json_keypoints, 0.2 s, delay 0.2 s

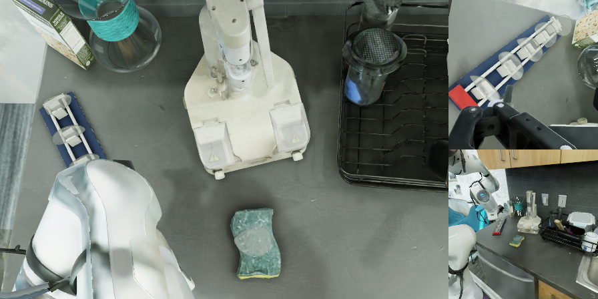R 491 243 155, 59 45 -67, 80 -22 55, 87. Camera 323 -10 888, 31 11 -95, 3 -99 -10
{"arm": {"points": [420.3, 188.5, 235.5, 447.8, 254.4, 125.2, 533.8, 230.7, 184.5]}}

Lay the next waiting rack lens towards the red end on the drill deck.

{"arm": {"points": [438.2, 236.3, 212.4, 471.9, 315.4, 113.0, 552.7, 256.0, 151.1]}}
